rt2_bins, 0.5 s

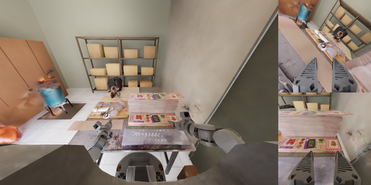R 246 -298 166, 77 -1 -64, -1 -100 0, 99. L 324 326 78, 87 21 -45, 47 -65 60, 68. Base. Camera -237 23 718, 88 -2 -47, -1 -100 1

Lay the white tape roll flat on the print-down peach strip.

0 128 128 128 128 128 128 43 149 152 129 190 134 93 68 128 128 128
